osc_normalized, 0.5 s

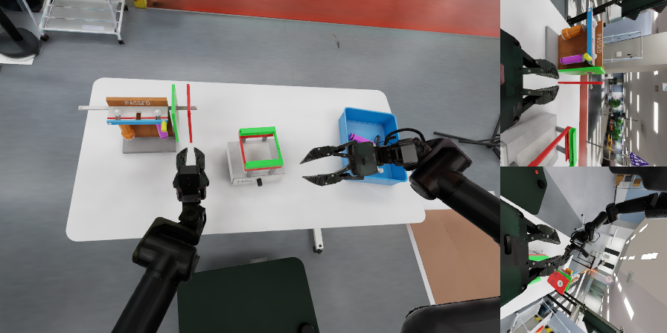R 389 -79 275, 0 97 -26, 93 10 36, 31. L 545 190 111, 94 -5 -33, -6 -100 0, 19. Camera 176 188 850, 37 -21 -91, -16 -97 16

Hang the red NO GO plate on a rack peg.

done
